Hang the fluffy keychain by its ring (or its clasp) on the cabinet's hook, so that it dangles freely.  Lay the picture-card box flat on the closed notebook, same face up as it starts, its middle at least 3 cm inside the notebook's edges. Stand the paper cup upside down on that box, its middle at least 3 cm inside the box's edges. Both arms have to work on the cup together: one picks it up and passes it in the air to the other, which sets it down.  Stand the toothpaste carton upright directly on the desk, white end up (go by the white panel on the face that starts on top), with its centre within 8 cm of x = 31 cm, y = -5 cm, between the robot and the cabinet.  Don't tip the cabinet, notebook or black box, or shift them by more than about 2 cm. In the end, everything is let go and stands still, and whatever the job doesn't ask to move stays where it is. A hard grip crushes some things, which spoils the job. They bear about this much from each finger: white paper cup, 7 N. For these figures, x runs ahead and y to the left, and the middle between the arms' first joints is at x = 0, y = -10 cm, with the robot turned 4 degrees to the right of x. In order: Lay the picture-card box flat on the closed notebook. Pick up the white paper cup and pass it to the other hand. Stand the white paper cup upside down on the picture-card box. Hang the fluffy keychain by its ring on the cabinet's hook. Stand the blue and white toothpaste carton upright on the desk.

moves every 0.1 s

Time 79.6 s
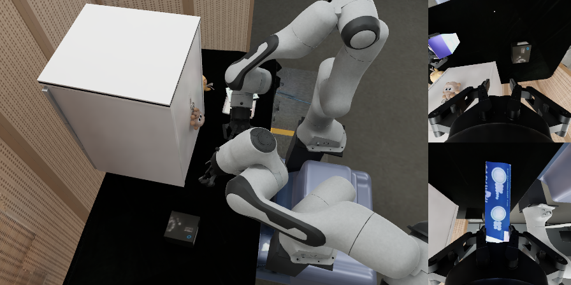C559 R520784415489549414599500487046e601661460 L489745372456588517464500407050e609690286

R494492469476514506490
R493493470476514506490
R493501473478514506490
R493507477481512506490
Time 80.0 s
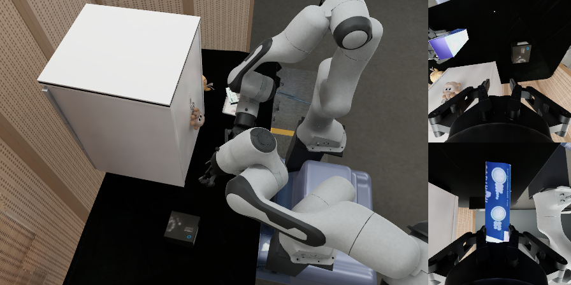C559 R519783407475529408596499474046e595662460 L489745372456588517464500407050e609690286

R493509483485510506490
R493511489490507505490
R493510493493505505490
R492507494495504505490
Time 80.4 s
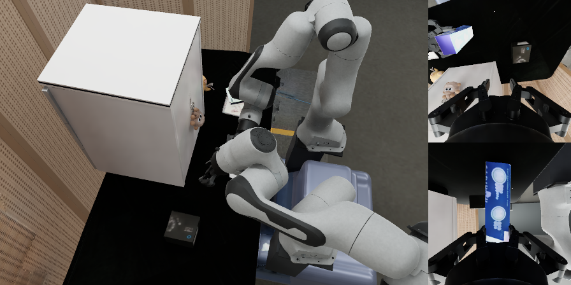C559 R519788404470521407595497469046e585665461 L489745372456588517464500407050e609690286

R490504495496504505490
R489504495497504505490
R490504495497503505490
R490504495497503504490
